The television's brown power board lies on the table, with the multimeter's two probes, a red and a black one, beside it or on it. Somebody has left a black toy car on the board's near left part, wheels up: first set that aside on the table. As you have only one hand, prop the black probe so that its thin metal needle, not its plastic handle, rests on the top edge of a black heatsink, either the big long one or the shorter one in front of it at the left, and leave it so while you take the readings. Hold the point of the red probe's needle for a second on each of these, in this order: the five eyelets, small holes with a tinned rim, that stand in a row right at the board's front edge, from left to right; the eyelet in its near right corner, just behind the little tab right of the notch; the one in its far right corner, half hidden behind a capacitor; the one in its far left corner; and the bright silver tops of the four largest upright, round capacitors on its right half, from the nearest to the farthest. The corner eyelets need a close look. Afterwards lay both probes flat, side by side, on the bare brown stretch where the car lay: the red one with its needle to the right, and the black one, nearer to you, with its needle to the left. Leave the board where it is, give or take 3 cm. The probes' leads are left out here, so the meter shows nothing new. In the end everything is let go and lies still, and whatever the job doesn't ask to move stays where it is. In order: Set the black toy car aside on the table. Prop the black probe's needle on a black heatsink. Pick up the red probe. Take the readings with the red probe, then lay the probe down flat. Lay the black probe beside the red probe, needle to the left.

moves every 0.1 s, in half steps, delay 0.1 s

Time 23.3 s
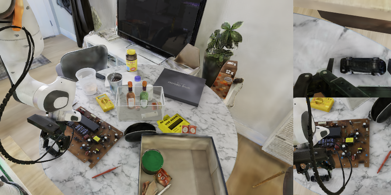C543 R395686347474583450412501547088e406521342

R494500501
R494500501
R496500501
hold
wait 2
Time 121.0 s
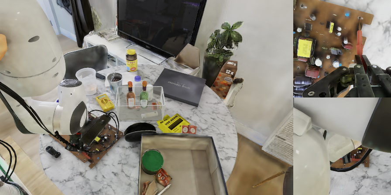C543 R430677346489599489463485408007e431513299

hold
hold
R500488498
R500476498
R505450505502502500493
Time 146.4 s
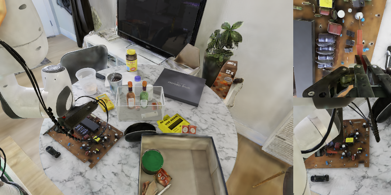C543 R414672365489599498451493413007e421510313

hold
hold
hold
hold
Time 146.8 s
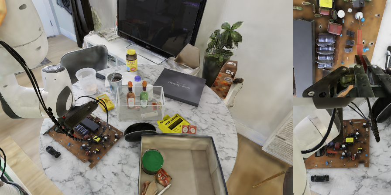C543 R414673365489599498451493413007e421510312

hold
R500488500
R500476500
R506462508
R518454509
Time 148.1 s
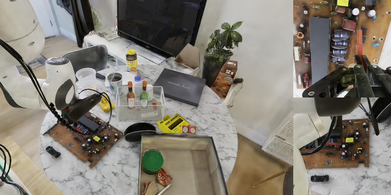C543 R418667372489599501450495414007e420509309

R508512500
R508512500
R508510502
R506508501
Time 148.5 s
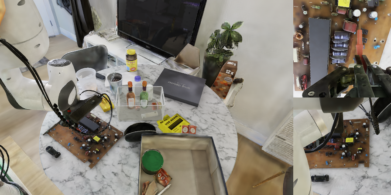C543 R418669372489599500451495413007e422510310

R505504503
R505502503
R507500504
R508500502
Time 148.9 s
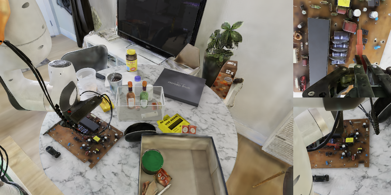C543 R418670372489599500451494413007e423511311

R508498502
R506498501
R504500499
R503500497
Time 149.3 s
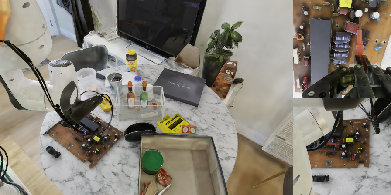C543 R418670372489599500451495413007e423511311

hold
hold
hold
hold
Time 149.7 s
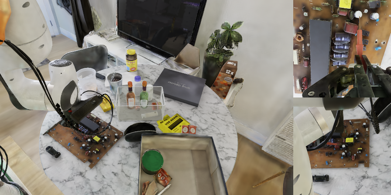C543 R419670372489599499451494413007e423511311

hold
R502504500
R502508500
R502512500
R500516502
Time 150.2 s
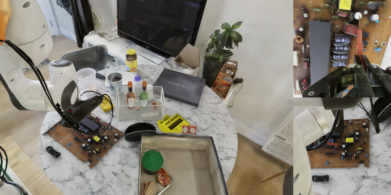C543 R419671372490599499451494413007e423511312

R497514503
R495510505
R495506505
R495504505
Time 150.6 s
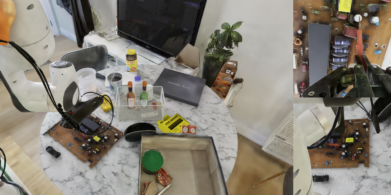C543 R420672371491600498451493413007e423512313

R497502505
R497502505
R497502505
R497502505
R497500505
R497500503
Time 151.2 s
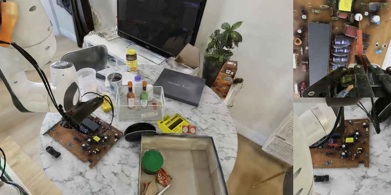C543 R419672372490599498451493413007e424512313

hold
hold
R498502500
hold
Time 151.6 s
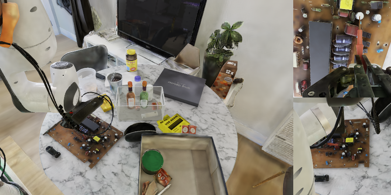C543 R419672372489599499451494413007e424512313

hold
hold
hold
hold
hold
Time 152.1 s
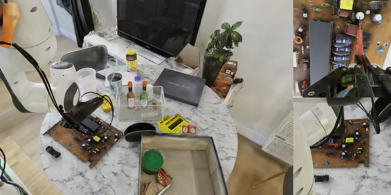C543 R419673372490599499451494413007e424512313

hold
hold
hold
hold
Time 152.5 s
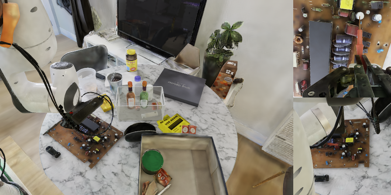C543 R419673372490599499451494413007e424512313

hold
hold
hold
hold
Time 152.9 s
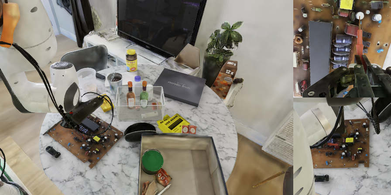C543 R419673372490599499451494413007e424512313

hold
R500488498
R500476498
R520464503502502500493
R541454502502502499493
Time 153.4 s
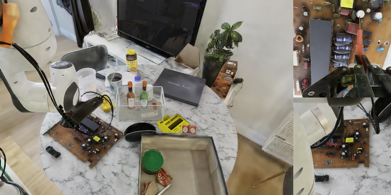C543 R418672373489599500450495413007e425512312

R572460499503502497493
R587470496501502494493
R581478495
R572486501501500496493
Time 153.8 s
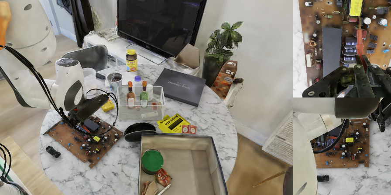C543 R426668375489599504447498415007e425511308

R559490504
R550494506
R538498503500498500493
R534502502
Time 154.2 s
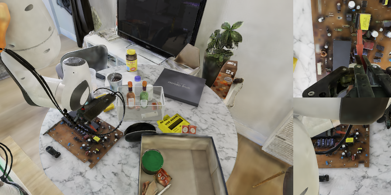C543 R434667375491599506446500416007e426511306

R531506501
R530506503
R524508504
R517508504
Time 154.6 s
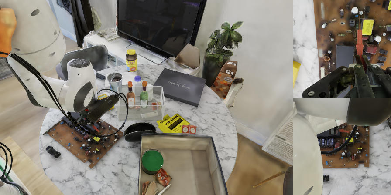C543 R437668375490599506445500417007e428513306

R514508503
R512508503
R514506503
R514504503
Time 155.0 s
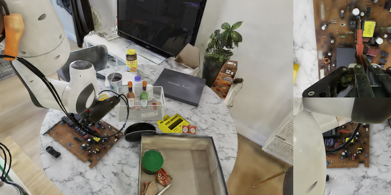C543 R437670375489599506446499416007e430514307

R513500505
R513498505
R513496505
R513494505
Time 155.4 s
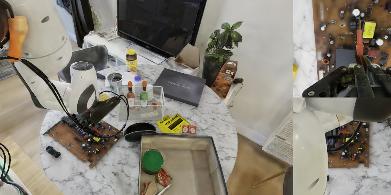C543 R437671375489599505446499416007e431515307

R511494505
R508496502
R504498499
R503498497
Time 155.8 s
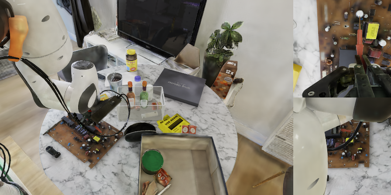C543 R438670376490599506446500416007e431515307

R501498494
R501498494
R501498494
R501498496
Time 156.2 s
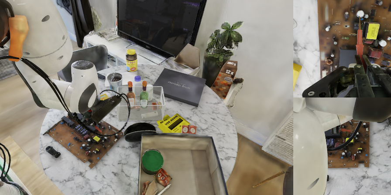C543 R438670376490599506447500415007e430515307

R501498496
hold
hold
hold
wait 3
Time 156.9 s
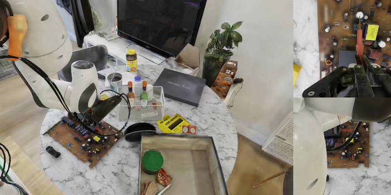C543 R439670376491599505447500415007e430515307

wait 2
R498504500
R496510499
R497514497
R497518497
R496516501
R495514503
R494512507
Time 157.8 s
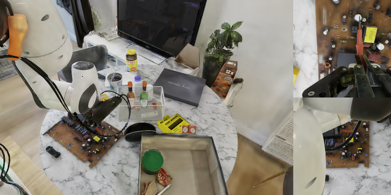C543 R439671375491599504447499415007e430515308

R494512507
R494510507
R494510507
R496510509
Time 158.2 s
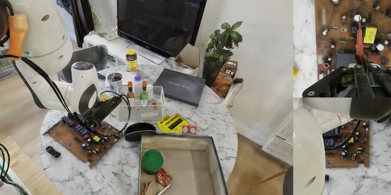C543 R439672374491600504448498415007e430515308

R495508511504504501493
R498504510
R500502508
R501500506
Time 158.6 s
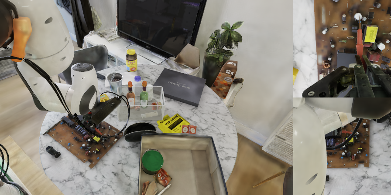C543 R438672375491599505447499415007e431515309

hold
hold
hold
hold
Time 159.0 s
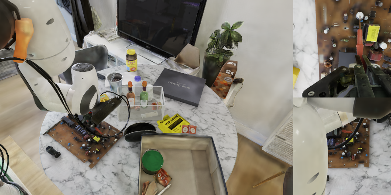C543 R438673376491599506447500415007e431516309

hold
hold
hold
hold
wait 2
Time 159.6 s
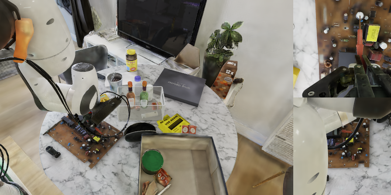C543 R438673376491599506447500415007e431516309

hold
hold
hold
hold
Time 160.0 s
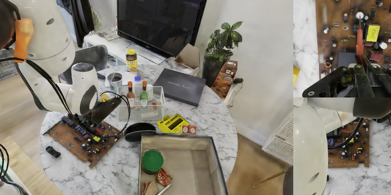C543 R438673376491599506447500415007e431516309

hold
hold
R499488498
R499476498
R517462504502502499493
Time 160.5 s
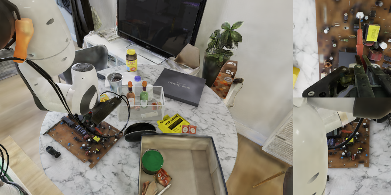C543 R438672376491599506447500415007e431516308

R537452507505504497493
R555462503505502495493
R557476502506502493493
R551488502503500495493
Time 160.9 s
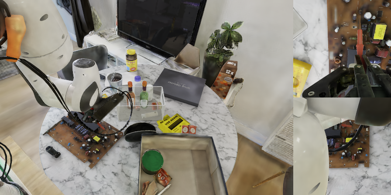C543 R442668379492599510445504417007e431514306

R536494503503500497493
R530500503505498497493
R526506504
R524510504
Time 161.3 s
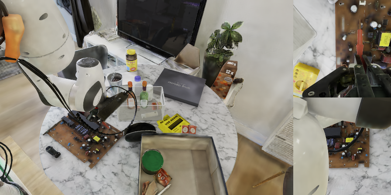C543 R448667380494599512443507418007e431514305

R517510504
R511512505
R507514504
R505516503
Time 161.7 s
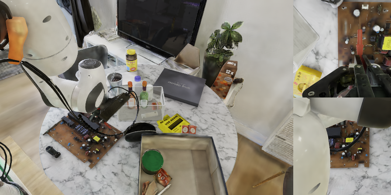C543 R449668380495599512443507418007e432515305

R505516503
R505514503
R505512503
R505510503
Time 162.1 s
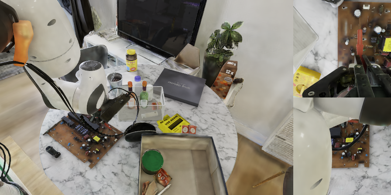C543 R449669380495599512444507417007e433516306

R505506503
R505504503
R506504501
R506504501
R504504501
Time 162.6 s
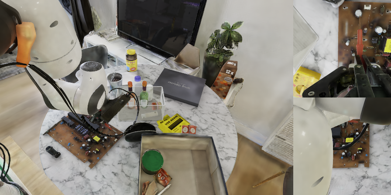C543 R450670380495599513444508417007e433517307

hold
hold
hold
hold
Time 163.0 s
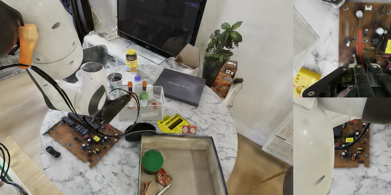C543 R450670380494599513444508417007e434517307

hold
R500504498
R500508498
R500512498
R500516500
R500512502
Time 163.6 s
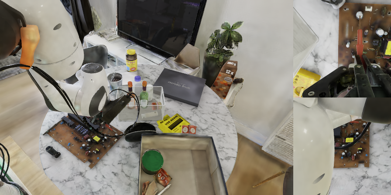C543 R450672380495599513445508417007e434518307

R500508502
hold
hold
hold
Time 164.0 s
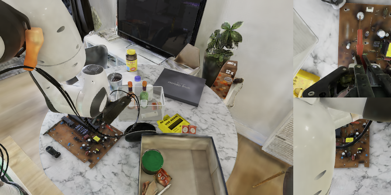C543 R450673380494599513446508416007e435519308

hold
hold
hold
hold
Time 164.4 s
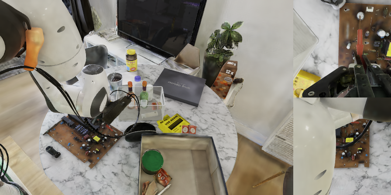C543 R451673380495599513445508417007e435519308

hold
hold
hold
hold
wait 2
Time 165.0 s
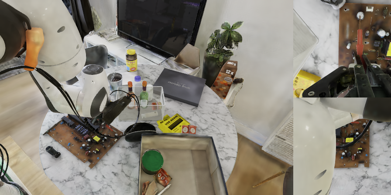C543 R450673380495599513445508417007e435519308

hold
hold
hold
hold
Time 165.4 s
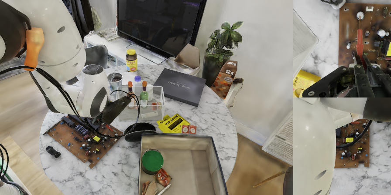C543 R450673380495599513445508417007e435519308

hold
hold
hold
hold
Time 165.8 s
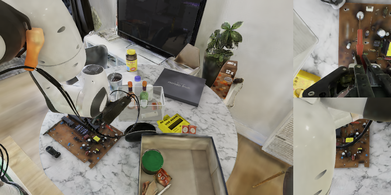C543 R450673380495599513445508417007e435519308

R498490500
R498476500
R480460497497502495493
R463446493492504492493
R439452481483506484493
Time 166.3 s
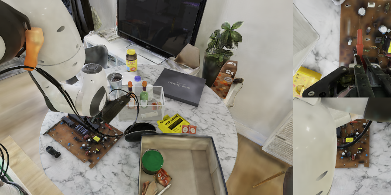C543 R448672382494599514445508417007e434518308

R425460471477506478493
R417470468474506473493
R419480468474504471493
R427488468475504469493
